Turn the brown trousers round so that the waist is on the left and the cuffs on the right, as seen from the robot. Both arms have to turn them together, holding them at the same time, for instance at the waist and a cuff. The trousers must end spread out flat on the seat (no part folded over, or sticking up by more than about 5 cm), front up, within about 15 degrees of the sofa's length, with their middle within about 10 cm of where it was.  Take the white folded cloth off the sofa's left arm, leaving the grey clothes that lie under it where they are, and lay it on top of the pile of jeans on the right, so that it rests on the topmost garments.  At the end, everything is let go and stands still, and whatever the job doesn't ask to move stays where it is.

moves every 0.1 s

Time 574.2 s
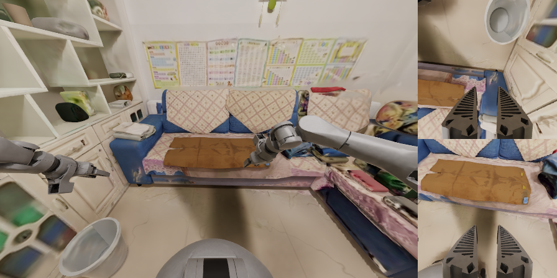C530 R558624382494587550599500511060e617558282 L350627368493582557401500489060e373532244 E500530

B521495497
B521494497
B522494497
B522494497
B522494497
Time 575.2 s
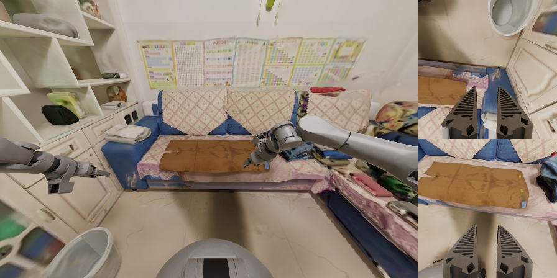C530 R560625380493587549599500513060e620559281 L351627362492582557401500487060e377533239 E500530

B522495498
B522494498
B522494497
B522494497
B521494497
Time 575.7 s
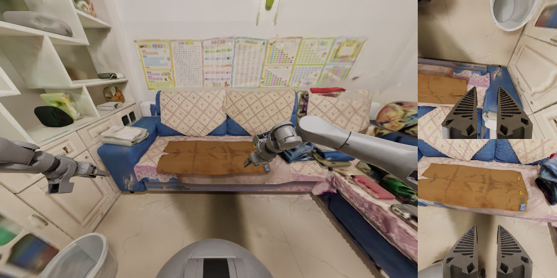C530 R557626381493587549599500513060e618560282 L349628363492582557401500487060e375534240 E500530

B521494497
B521495497
B521495497
B521495497
B521494497
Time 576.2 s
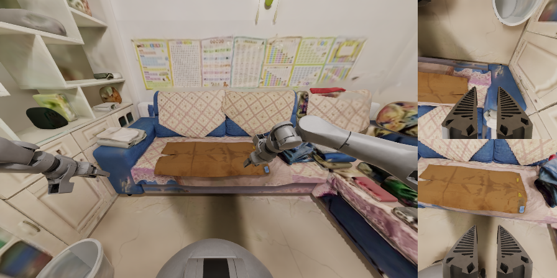C530 R561624385494587549599500513060e622558286 L353627368493582557401500487060e378532245 E500530

B522494497
B522494497
B522494497
B522495497
B521495497
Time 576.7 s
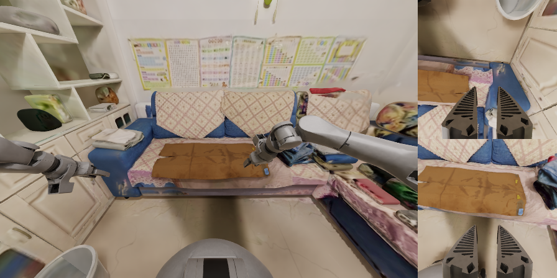C531 R561626383494587549599500513060e621560284 L352628366493582557401500487060e378534243 E500530

B521495497
B521494497
B521494497
B521494497
B522494497
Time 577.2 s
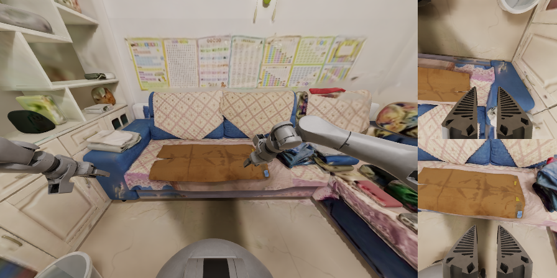C530 R563624386494587550599500511060e622558286 L354626371493582557401500489060e378532248 E500530

B522495497
B522495497
B522495497
B521494497
B521494497
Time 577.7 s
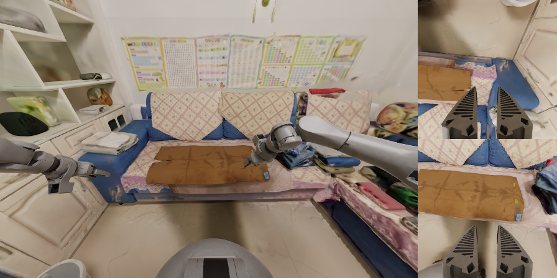C530 R560623388493587549599500513060e621558290 L352626371492582557401500487060e378532248 E500530

B521494497
B521494497
B522495497
B522495497
B522495497
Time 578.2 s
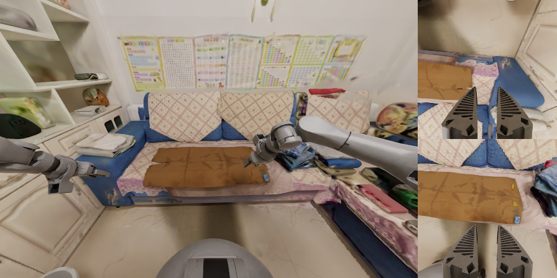C529 R559624388494587550599500512060e618558288 L350627373493582557401500488060e375532249 E500530

B522495497
B521494497
B521494497
B521494497
B521494497
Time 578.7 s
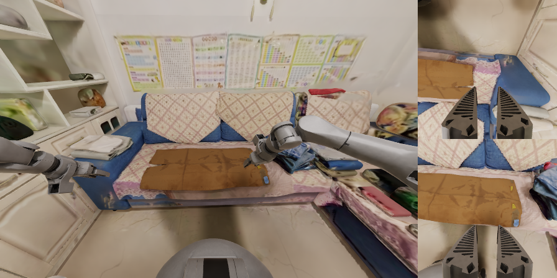C530 R562623382494587550599500512060e621557283 L353625367493582557401500488060e377531244 E500530

B522495497
B522495497
B522495497
B522494497
B521494497
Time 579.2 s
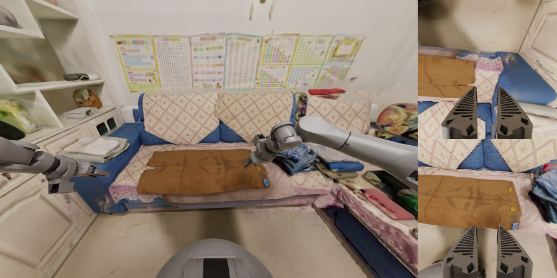C530 R562624383494587549599500513060e622558284 L353626366493582557401500487060e379532243 E500530

B521494497
B521494498
B521495497
B522495497
B522495497
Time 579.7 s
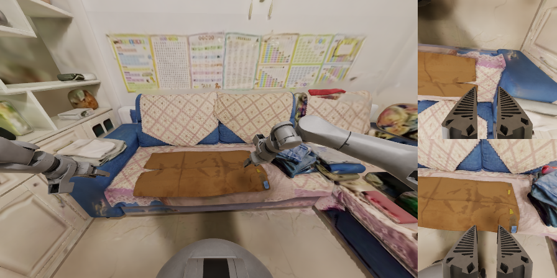C530 R561625383493587549599500513060e622559284 L353627364492582557401500487060e379533241 E500530

B522495497
B522494497
B521494497
B521494497
B521494497
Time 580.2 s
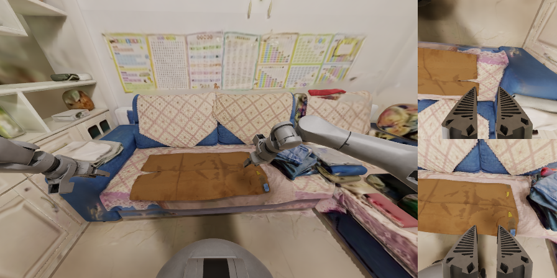C530 R558618386493587549599500514060e619552288 L349620367492582557401500486060e376526245 E500530

B521495497
B522495497
B522495497
B522495497
B522494497
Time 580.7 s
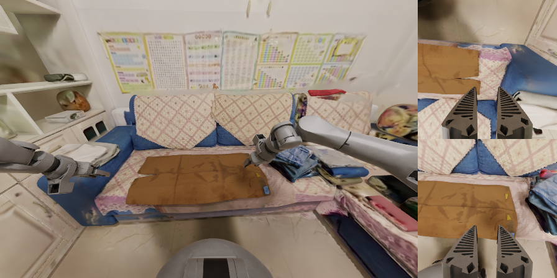C530 R560621383493587549599500513060e620555284 L351623366492582557401500487060e377529243 E500530

B522494497
B521494497
B521494497
B521495497
B521495497
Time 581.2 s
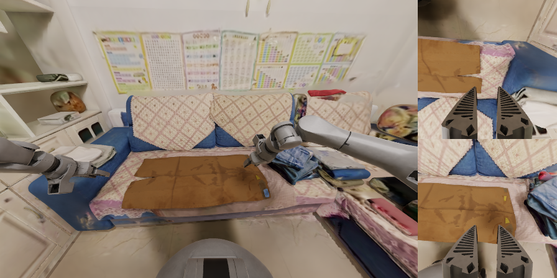C530 R559627385494587549599500512060e618561285 L350629369493582557401500488060e375535246 E500530

B522495497
B522495497
B522494497
B522494498
B522494498
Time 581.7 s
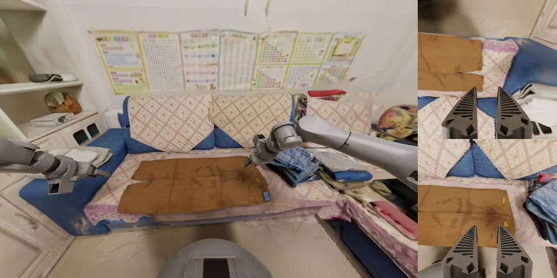C531 R560626382494587550599500512060e619560282 L351628367493582557401500488060e375534243 E500530

B521494497
B521495497
B521495497
B521495497
B522495497
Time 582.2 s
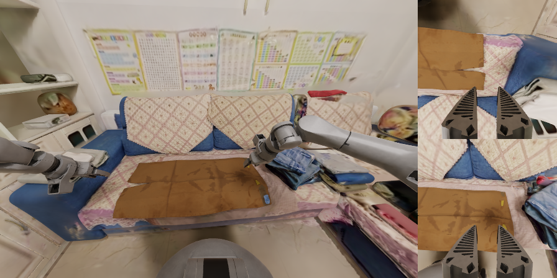C531 R563624382494587549599500512060e623558282 L354626366493582557401500488060e379532242 E500530

B522494497
B522494497
B522494497
B522494497
B522495497
